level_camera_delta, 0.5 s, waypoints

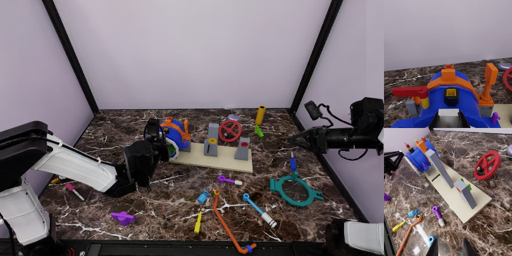R 311 417 429, -75 47 47, 65 38 66, 24. L -122 464 505, 16 8 98, 99 2 -16, 20. Camera 634, -1 65 76, 100 2 0

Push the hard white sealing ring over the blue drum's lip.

R499499499500499499501 L502500507500499500481
